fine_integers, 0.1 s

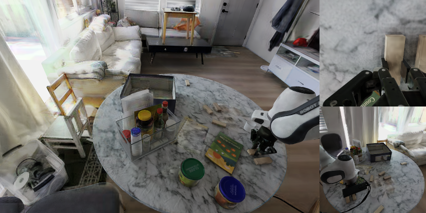R 417 -202 13, 0 0 -100, -87 49 0, 24. Camera 380 449 609, 58 -51 -63, -62 -78 6
41742,-20208,1337,15791,-27105,-8,2379

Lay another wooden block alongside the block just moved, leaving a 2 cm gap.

41598,-20248,1681,15711,-27135,4,38
